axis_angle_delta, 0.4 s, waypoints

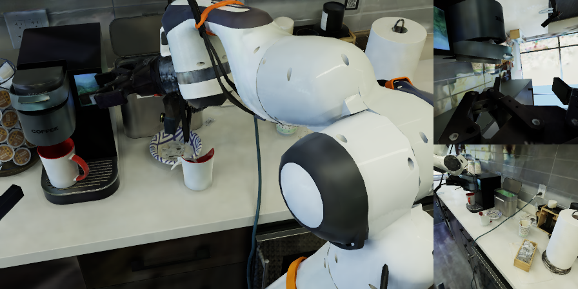R 472 338 396, 27 92 -29, -94 31 12, 80. Camera -376 210 974, 74 -11 -66, -15 -99 0

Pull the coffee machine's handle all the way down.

position: 0.2 -0.3 1.7; rotation: 0.64 0.43 0.63 1.3; gripper: 8.0
